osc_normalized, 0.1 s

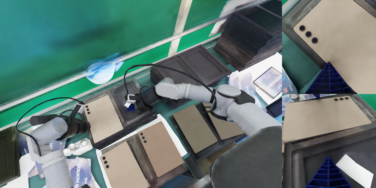R 482 51 99, 18 74 -65, 96 -27 -5, 0. L 513 284 111, 28 -34 -90, -71 -70 5, 0. Camera 195 115 868, 40 -21 -89, -47 -88 0

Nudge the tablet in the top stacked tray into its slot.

[0.000, 0.000, 0.000, 0.005, -0.004, -0.001, 1.00, 0.000, 0.000, 0.000, 0.000, 0.000, 0.000, 1.00]
